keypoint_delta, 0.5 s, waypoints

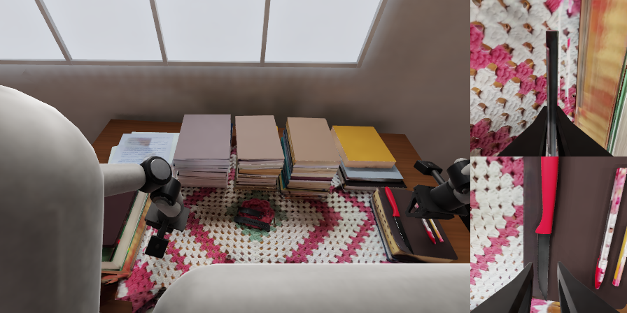R 476 547 319, -11 98 16, 99 13 -7, 22. L -207 617 315, -42 91 5, -90 -42 10, 8. Base. Camera 672, 0 72 69, 100 0 0

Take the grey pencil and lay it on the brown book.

R360507515413459474412492487 L567455482628533500618506508
